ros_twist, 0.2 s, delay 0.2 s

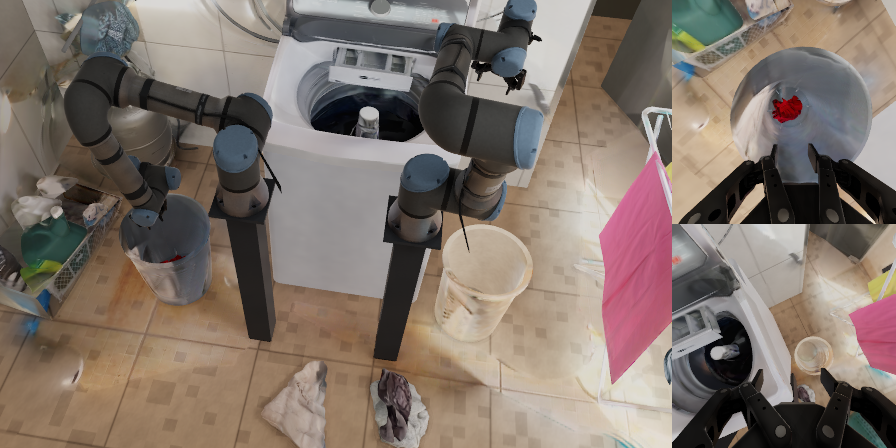R 350 -419 1082, 22 -1 -98, -40 -91 -8, 88. L 142 648 451, 2 -6 -100, 77 -63 5, 50. Camera -1080 -152 2264, 59 7 -80, 15 -99 3

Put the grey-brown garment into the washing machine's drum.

right_twist: {linear: {x: -0.176, y: -0.056, z: -0.184}, angular: {x: 0.28, y: 0.21, z: -0.51}}
right_gripper: {position: 0.088}
left_twist: {linear: {x: 0.000, y: 0.000, z: 0.000}, angular: {x: 0.00, y: 0.00, z: 0.00}}
left_gripper: {position: 0.050}
